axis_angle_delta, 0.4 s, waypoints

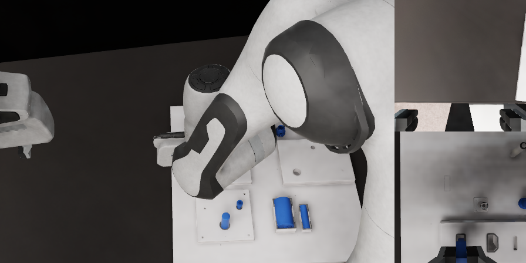R 410 -99 42, -1 -1 -100, -12 -99 1, 9. L 330 244 308, -2 0 -100, -1 -100 0, 78. Camera -112 9 963, 55 -9 -83, -16 -99 0

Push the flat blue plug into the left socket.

right position: 0.0 0.0 -0.4; rotation: -0.53 -0.82 0.23 0.1; gripper: 0.3
